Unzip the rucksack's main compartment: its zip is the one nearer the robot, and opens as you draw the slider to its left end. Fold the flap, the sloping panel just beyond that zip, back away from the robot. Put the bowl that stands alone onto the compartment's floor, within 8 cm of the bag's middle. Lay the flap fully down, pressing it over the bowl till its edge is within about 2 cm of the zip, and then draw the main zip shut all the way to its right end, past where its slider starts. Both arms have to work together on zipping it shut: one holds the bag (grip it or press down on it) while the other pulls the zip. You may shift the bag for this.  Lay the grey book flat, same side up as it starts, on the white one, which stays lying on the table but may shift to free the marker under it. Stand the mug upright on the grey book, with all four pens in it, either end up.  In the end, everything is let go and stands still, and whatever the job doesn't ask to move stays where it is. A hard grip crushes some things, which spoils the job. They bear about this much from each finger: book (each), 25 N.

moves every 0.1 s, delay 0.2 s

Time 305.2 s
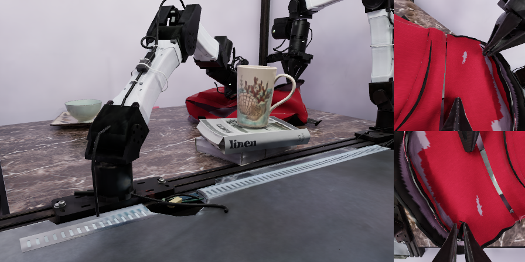C514 R577529543484598485460507591009 L546538534574550545567451445000

R501504501500501500492 L500511498
R501504501500500500495 L500511498
R501504501500500500495 L500511498
R501504501 L500511498
R501504501 L500511498
R501504501 L500511498
R501504501 L500511498
R501504501 L500511498
R501504501 L500511498
R501504501 L500511498
R501504501 L500511498
R501504501 L500511498
R501504501 L500511498
R501504501 L500511498
R501504501 L500511498
R501504501 L500511498
R492500498499501508492 L500511498
R483496495498502517493 L500511498
R481494492498503520493 L500511498
R480492489497503521493 L500511498
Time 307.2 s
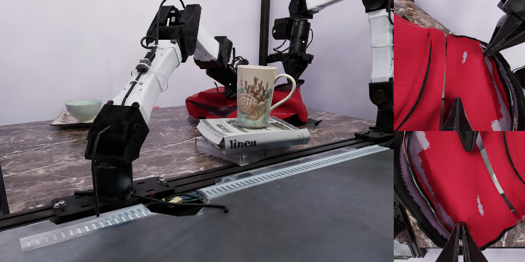C514 R577529543481597486462506592008 L546538534574550545567451445000

R479491487496504520493 L500511498
R478489484495505521493 L500511498
R476488482495507521493 L500511498
R475488481495509521493 L500511498
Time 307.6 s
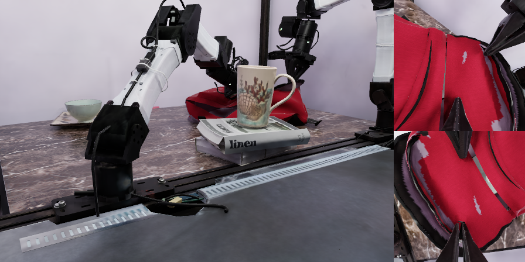C514 R576528542469595490468500595008 L546538534574550545567451445000

R474488481495511519493 L500511498
R474489481494513518493 L500511498
R473490477494513516493 L500511498
R473490473493512515493 L500511498
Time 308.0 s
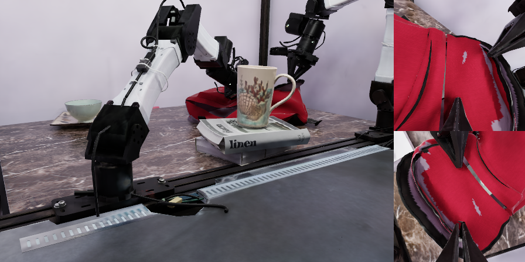C514 R575527540459591497479494598008 L546538534574550545567451445000

R473492470492510513493 L501511498
R475494469491507511493 L502511498
R476494468490504510493 L504510497
R478494470489501510493 L506510497
